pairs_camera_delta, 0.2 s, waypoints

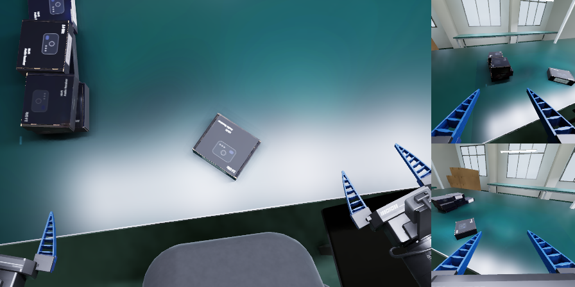R 275 36 888, -42 -81 41, 89 -46 2, 101. L -339 124 881, 15 -88 44, 99 15 -4, 101. Camera 1037, 0 -21 -98

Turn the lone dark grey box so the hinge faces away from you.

R: position x=-22 y=-13 z=+1 rotation rx=+6.9 ry=+4.8 rz=-14.9
